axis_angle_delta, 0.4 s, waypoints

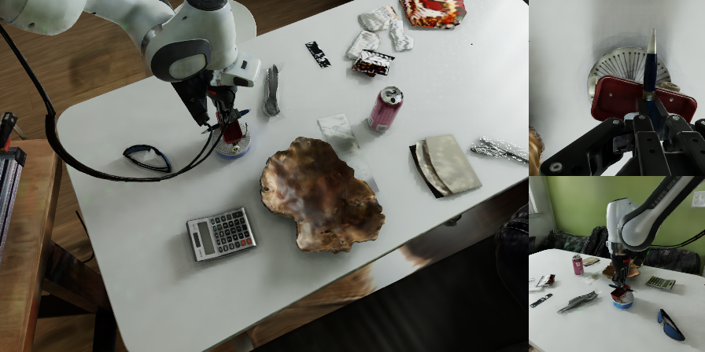R 599 258 94, 1 -4 -100, -44 90 -4, 10. Camera 648 -308 897, 4 45 -89, 100 -8 0

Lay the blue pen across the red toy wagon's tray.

position: 0.7 0.3 -0.6; rotation: 0.12 -0.98 0.19 0.5; gripper: 0.0
